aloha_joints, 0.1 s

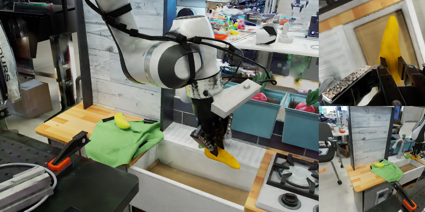R joints -18 58 -12 -98 -1 165 -93, 584 -353 79, 8 -24 -97, -94 30 -15, 18. Camera -37 -529 525, 78 44 -45, 49 -87 0
[-0.309, 1.011, -0.209, -1.707, -0.018, 2.887, -1.624, 0.21]

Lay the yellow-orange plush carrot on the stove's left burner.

[-0.418, 1.016, -0.151, -1.646, -0.028, 2.940, -1.722, 0.00]
